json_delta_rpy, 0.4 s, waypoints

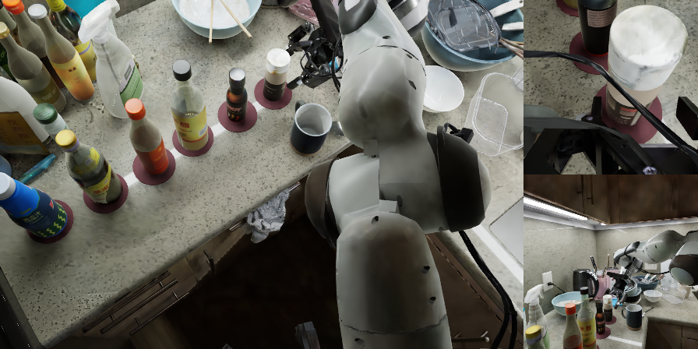R 722 67 73, -17 71 -68, 97 25 2, 72. Camera 156 201 853, 37 -8 -92, -4 -100 7

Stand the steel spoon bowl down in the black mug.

{"arm": {"position": {"x": -9.8, "y": -52.0, "z": 44.9}, "rotation": {"roll": -2.3, "pitch": 0.0, "yaw": -4.4}, "grip": 0.81}}
